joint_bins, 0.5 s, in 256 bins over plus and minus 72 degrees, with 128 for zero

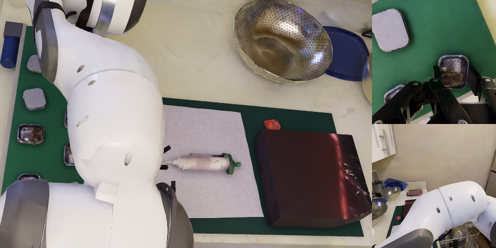R joints 75 55 13 -51 -5 111 119, 800 -96 63, 8 11 -99, 82 -57 0, 39. Camera 145 -9 859, 49 -30 -82, -16 -96 25

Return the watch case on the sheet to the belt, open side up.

126 118 129 126 129 120 128 254
